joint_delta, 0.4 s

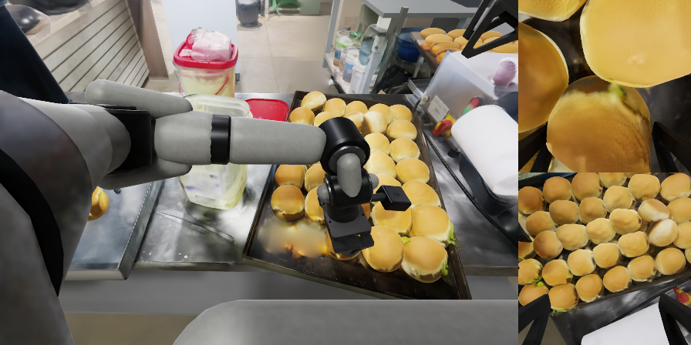R joints -68 70 -33 -102 19 52 -87, 523 -293 348, 21 36 -91, 87 -50 0, 89. L joints -61 15 -79 -109 63 68 4, 337 -109 42, 1 -25 -97, -100 -8 1, 78. Torso joints 709. Base. Camera 65 61 500, 70 0 -71, 0 -100 0

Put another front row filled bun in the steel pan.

L502497500501499500503490 B500500500
